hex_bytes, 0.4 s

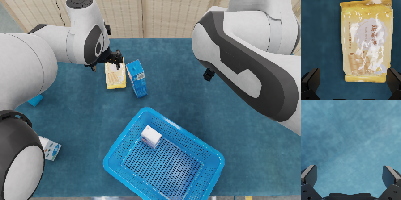R 206 559 344, 0 100 2, 60 -1 80, 85. L -176 718 443, 2 100 0, 99 -2 11, 85. Camera 824, 0 92 39, 100 0 0

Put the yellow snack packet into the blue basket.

7B097479B8067F980201085C8BB9257FB803765003
